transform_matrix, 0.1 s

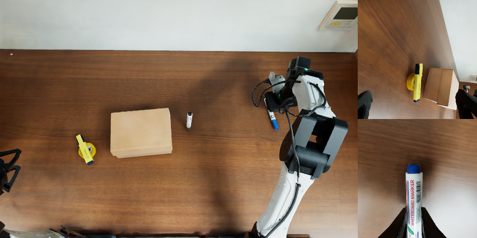R 481 -382 23, 17 5 -98, 16 -99 -2, 14. L 235 446 124, 79 -36 -49, 34 -41 84, 85. Camera 44 -31 835, 43 0 -90, 1 -100 1
right matrix: 0.973 0.159 0.168 0.481 0.153 -0.987 0.050 -0.382 0.174 -0.023 -0.984 0.023; gripper: 0.014
left matrix: 0.504 0.342 0.793 0.235 0.839 -0.411 -0.356 0.446 0.205 0.845 -0.494 0.124; gripper: 0.085

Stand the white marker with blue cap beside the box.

right matrix: 0.978 0.013 0.209 0.443 0.011 -1.000 0.008 -0.373 0.209 -0.006 -0.978 0.048; gripper: 0.000
left matrix: 0.504 0.341 0.794 0.235 0.839 -0.411 -0.356 0.446 0.205 0.846 -0.493 0.124
